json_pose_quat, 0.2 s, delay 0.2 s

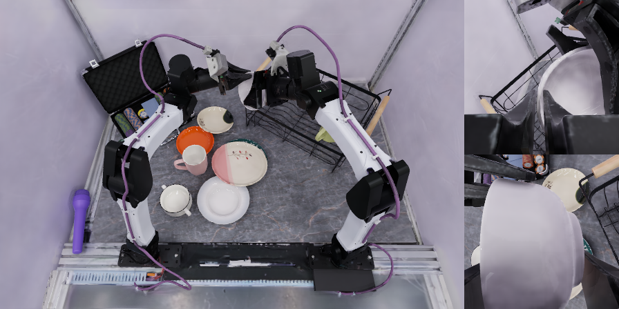R 414 -37 309, 56 66 -50, 54 -75 -39, 74. L 453 -10 367, 21 -97 10, -91 -23 -34, 6. Camera -154 7 969, 49 3 -87, 2 -100 -3
{"right": {"position": [0.414, -0.037, 0.309], "rotation": [0.311, -0.849, -0.174, -0.391], "gripper": 0.074}, "left": {"position": [0.453, -0.010, 0.367], "rotation": [0.360, 0.440, -0.504, 0.650], "gripper": 0.006}}

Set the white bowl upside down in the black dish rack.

{"right": {"position": [0.413, -0.037, 0.309], "rotation": [0.310, -0.849, -0.173, -0.391], "gripper": 0.007}, "left": {"gripper": 0.000}}
